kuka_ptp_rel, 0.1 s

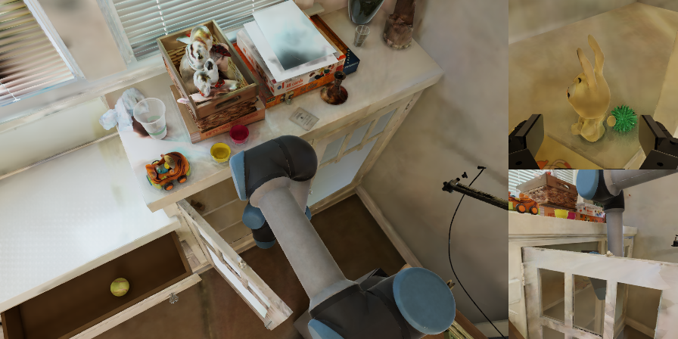R joints -195 6 91 -245 -129 22, 562 -168 107, 48 -77 -42, -85 -53 0, 72. Camera 158 291 1256, 35 -31 -89, -65 -76 1

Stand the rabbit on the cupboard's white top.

PTP_REL {A1 -1.06, A2 0.75, A3 -2.14, A4 0.98, A5 0.90, A6 -0.70}
GRIP(72.0)
